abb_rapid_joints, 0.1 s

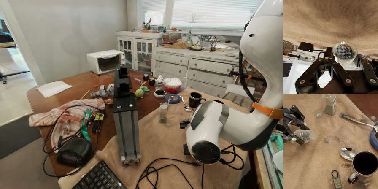R joints 18 22 9 -142 -70 109 151, 398 -16 52, 17 -87 -47, 93 29 -21, 47. Camera 380 529 511, 45 -72 -52, -85 -52 -1
MoveAbsJ [18.0,22.4,8.8,-141.9,-69.5,109.0,151.0], vmax, fine, tool0;
g_MoveTo 47.2;

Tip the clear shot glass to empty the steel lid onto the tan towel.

MoveAbsJ [17.9,22.2,8.7,-142.1,-69.6,109.0,150.6], vmax, fine, tool0;
g_MoveTo 7.3;
